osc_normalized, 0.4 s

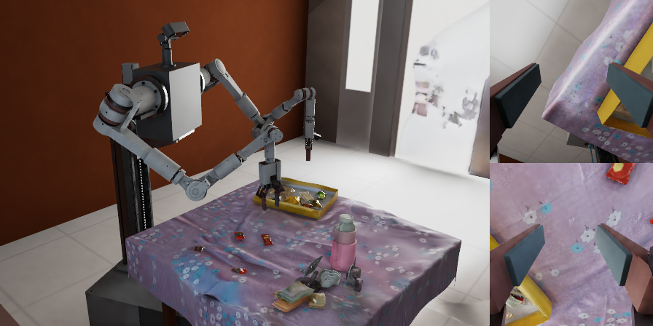R 469 -66 90, 3 3 -100, -63 -77 -4, 53. L 509 416 142, 0 1 -100, 23 -97 -1, 67. Camera 949 -1676 884, -32 88 -34, 94 34 0

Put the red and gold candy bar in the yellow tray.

[0.111, -0.554, -0.030, -0.034, 0.031, -0.522, -0.36, 0.000, 0.000, 0.000, 0.000, 0.000, 0.000, -0.74]
